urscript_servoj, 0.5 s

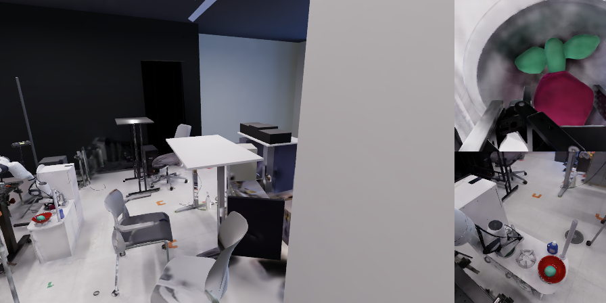R joints 10 98 10 -65 6 167 -84, 574 220 -23, 4 21 -98, -100 6 -3, 69. Camera 1701 -2615 1276, 31 91 -26, 95 -32 0
servoj([0.1767, 1.7022, 0.1765, -1.1367, 0.1056, 2.9073, -1.4704])
rq_move(54)

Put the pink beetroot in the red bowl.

servoj([0.1775, 1.7119, 0.1791, -1.1253, 0.1039, 2.9097, -1.4769])
rq_move(52)
